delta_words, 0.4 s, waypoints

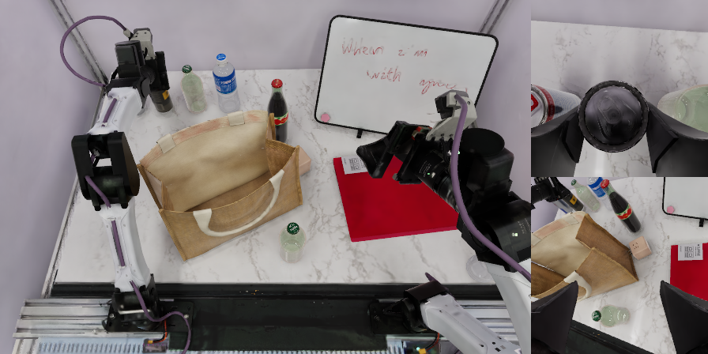R 188 598 383, -40 33 86, 86 45 23, 85. L -351 839 791, -6 55 83, 100 0 7, 57. Camera 970, -3 87 48, 100 4 0

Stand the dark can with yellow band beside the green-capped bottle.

R right 0 L right 6 down 13 tipaway 0 close 41
